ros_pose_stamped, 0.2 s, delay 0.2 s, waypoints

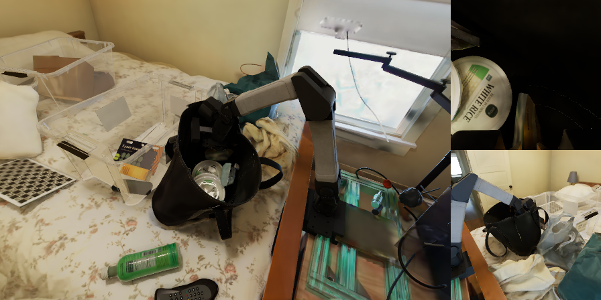R 424 -75 118, 39 -16 -91, 51 -78 36, 16. Camera 132 553 677, 31 -71 -63, -90 -44 6
pose: {position: {x: 0.4238, y: -0.0754, z: 0.1184}, orientation: {x: 0.929, y: 0.300, z: 0.167, w: 0.139}}
gripper: {position: 0.0165}

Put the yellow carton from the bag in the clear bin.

pose: {position: {x: 0.4159, y: -0.0157, z: 0.1913}, orientation: {x: 0.897, y: 0.326, z: 0.256, w: 0.155}}
gripper: {position: 0.0000}
